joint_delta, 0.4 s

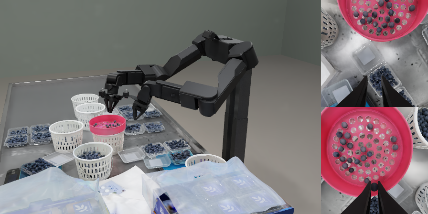R joints -62 2 33 -42 -33 21 80, 644 -51 200, 24 21 -95, 66 -75 0, 10. L joints 62 -30 -69 86 64 17 -73, 546 112 209, 32 -19 -93, -55 -83 -1, 22. Camera 997 1681 858, -33 -88 -34, -94 35 0

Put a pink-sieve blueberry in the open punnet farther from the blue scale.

R598566493292483389568501 L545615481325509428505501
